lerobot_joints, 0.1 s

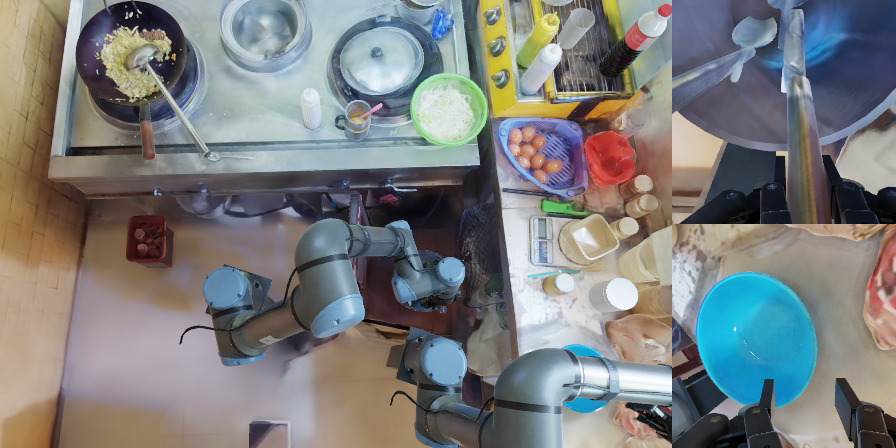R joints -168 -100 -92 -94 104 -53, 34 -789 990, 16 32 -93, -42 -83 -36, 44. L joints -146 -129 -105 -37 78 -88, 179 -298 688, -17 -12 -98, 52 -85 1, 25. Camera -72 -35 2303, 24 8 -97, 31 -95 0
{"right_j1.pos": -167.5, "right_j2.pos": -100.1, "right_j3.pos": -92.1, "right_j4.pos": -94.5, "right_j5.pos": 103.5, "right_j6.pos": -53.4, "right_grip.pos": 50, "left_j1.pos": -146.1, "left_j2.pos": -128.7, "left_j3.pos": -104.8, "left_j4.pos": -36.5, "left_j5.pos": 78.2, "left_j6.pos": -88.0, "left_grip.pos": 28}

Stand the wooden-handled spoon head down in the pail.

{"right_j1.pos": -167.5, "right_j2.pos": -100.1, "right_j3.pos": -92.1, "right_j4.pos": -94.5, "right_j5.pos": 103.5, "right_j6.pos": -53.4, "right_grip.pos": 50, "left_j1.pos": -146.1, "left_j2.pos": -129.1, "left_j3.pos": -104.8, "left_j4.pos": -36.2, "left_j5.pos": 78.2, "left_j6.pos": -88.0, "left_grip.pos": 0}
